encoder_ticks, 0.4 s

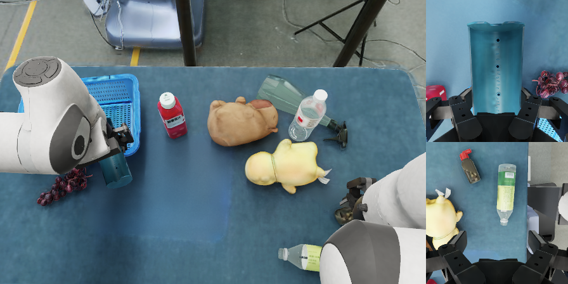R joints -1 -40 -1 -154 0 113 45, 328 -259 294, -2 1 -100, -100 1 2, 85. L joints 8 2 -8 -136 0 137 108, 497 254 167, -2 0 -100, -46 89 1, 54. Camera 245 -33 860, 39 5 -92, 6 -100 -2
2040,1598,2036,296,2043,3334,2554,85,2139,2070,1961,506,2048,3601,3276,54

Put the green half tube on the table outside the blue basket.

2040,1598,2036,296,2043,3334,2554,85,2067,2001,1887,339,2023,3708,3152,14
